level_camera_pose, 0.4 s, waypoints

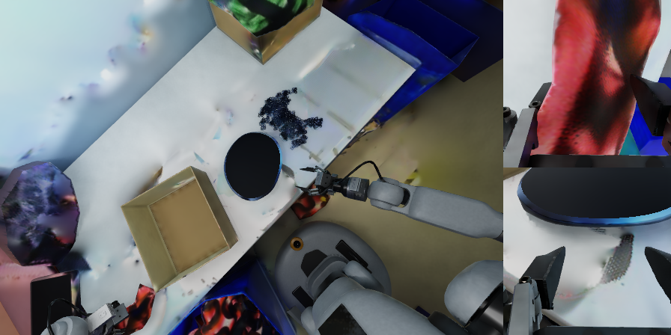R 104 838 91, -82 52 24, 28 0 96, 71. L -582 804 -455, -13 92 -37, 68 -19 -71, 54. Camera 932, -10 98 16, 99 11 0
R526709273418552524528500596071 L355701136487592463568481429054

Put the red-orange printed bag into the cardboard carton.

R526710273418552524528500596070 L361667146487592463568481429014
